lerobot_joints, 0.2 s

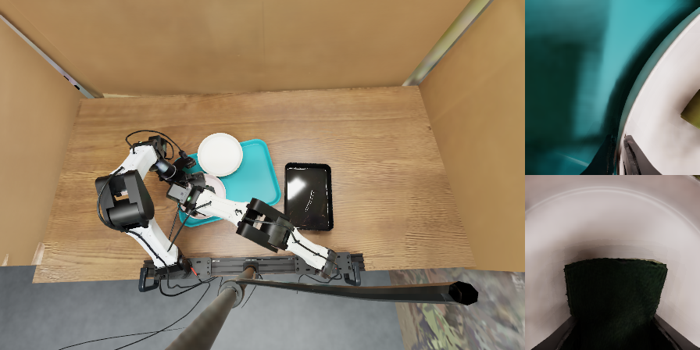R joints 64 133 102 -45 15 48, 262 184 25, 35 11 -93, 27 -96 -2, 39. L joints 11 118 77 -63 13 44, 314 268 22, -19 -28 -94, -52 -79 33, 3. Camera 23 -49 940, 33 0 -94, -3 -100 -2
{"right_j1.pos": 64.5, "right_j2.pos": 133.0, "right_j3.pos": 102.0, "right_j4.pos": -45.3, "right_j5.pos": 15.4, "right_j6.pos": 47.8, "right_grip.pos": 42, "left_j1.pos": 10.9, "left_j2.pos": 118.2, "left_j3.pos": 76.7, "left_j4.pos": -62.6, "left_j5.pos": 13.3, "left_j6.pos": 44.3, "left_grip.pos": 3}

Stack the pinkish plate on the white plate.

{"right_j1.pos": 64.3, "right_j2.pos": 134.1, "right_j3.pos": 107.8, "right_j4.pos": -51.5, "right_j5.pos": 16.0, "right_j6.pos": 48.1, "right_grip.pos": 30, "left_j1.pos": 10.9, "left_j2.pos": 118.2, "left_j3.pos": 76.7, "left_j4.pos": -62.6, "left_j5.pos": 13.4, "left_j6.pos": 44.2, "left_grip.pos": 0}
